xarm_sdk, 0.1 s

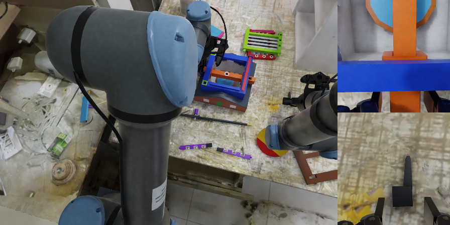R 559 -279 32, 42 13 -90, 10 -99 -9, 41. L 627 94 83, 0 -5 -100, -100 9 0, 45. Camera 91 7 885, 36 21 -91, 23 -96 -13
right.set_servo_cartesian([558.8, -278.7, 31.9, -174.0, -25.5, 3.2])
right.set_gripper_position(402)
left.set_servo_cartesian([626.8, 94.3, 82.7, -179.8, -3.0, -95.3])
left.set_gripper_position(436)

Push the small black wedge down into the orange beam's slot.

right.set_servo_cartesian([561.3, -277.0, 29.3, -174.0, -25.5, 2.7])
right.set_gripper_position(397)
left.set_servo_cartesian([626.6, 94.0, 82.7, -179.8, -3.1, -95.3])
